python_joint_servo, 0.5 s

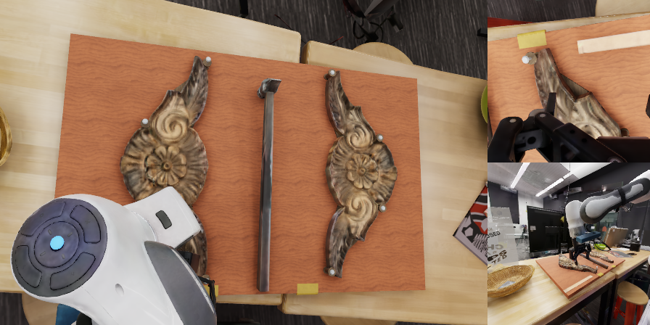R joints 42 -13 -11 -128 -8 103 47, 380 190 113, -15 -20 -97, 23 95 -23, 89. Camera 449 193 732, 12 -24 -96, -5 -97 24
arm.servo_j([0.727, -0.230, -0.192, -2.235, -0.140, 1.798, 0.824])
arm.gripper.move(0.089)

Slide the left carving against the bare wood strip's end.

arm.servo_j([0.723, -0.222, -0.301, -2.224, -0.090, 1.760, 0.280])
